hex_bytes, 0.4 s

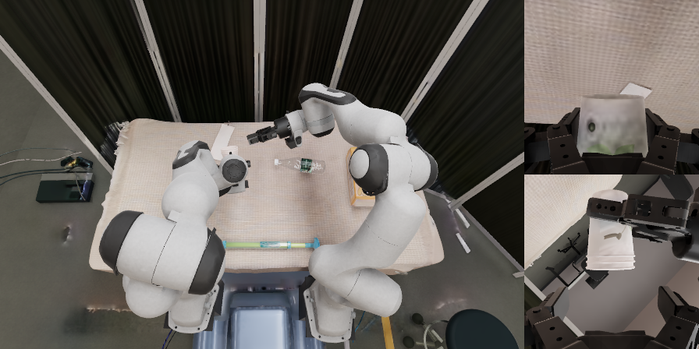R -38 934 668, -94 17 -30, 10 -70 -71, 80. L -110 1010 601, -12 83 55, -98 -2 -18, 52. Camera 1200, 1 87 48, 100 -1 0

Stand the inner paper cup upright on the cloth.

7FF7FB8038008008001007FE7FB7FF800800800648
